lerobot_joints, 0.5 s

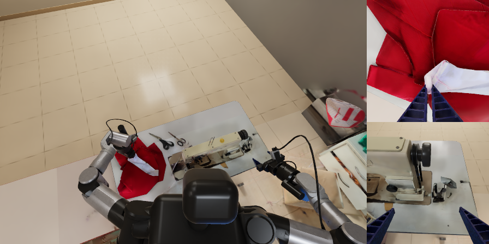R joints 66 -88 -37 -118 21 -14 6, 344 -411 258, 74 33 -58, 41 -91 0, 103. L joints -47 67 -48 -73 76 76 101, 386 406 100, 0 0 -100, -46 -89 0, 9. Camera 1 51 1290, 48 -1 -88, 0 -100 1
{"right_j1.pos": 66.0, "right_j2.pos": -88.1, "right_j3.pos": -37.0, "right_j4.pos": -118.0, "right_j5.pos": 20.5, "right_j6.pos": -14.4, "right_j7.pos": 6.4, "right_grip.pos": 100, "left_j1.pos": -46.8, "left_j2.pos": 66.5, "left_j3.pos": -47.5, "left_j4.pos": -73.2, "left_j5.pos": 76.5, "left_j6.pos": 76.3, "left_j7.pos": 101.2, "left_grip.pos": 8}

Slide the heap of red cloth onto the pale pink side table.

{"right_j1.pos": 66.0, "right_j2.pos": -88.1, "right_j3.pos": -37.0, "right_j4.pos": -118.0, "right_j5.pos": 20.5, "right_j6.pos": -14.4, "right_j7.pos": 6.4, "right_grip.pos": 100, "left_j1.pos": -47.0, "left_j2.pos": 66.4, "left_j3.pos": -47.6, "left_j4.pos": -72.9, "left_j5.pos": 76.5, "left_j6.pos": 76.4, "left_j7.pos": 101.3, "left_grip.pos": 34}
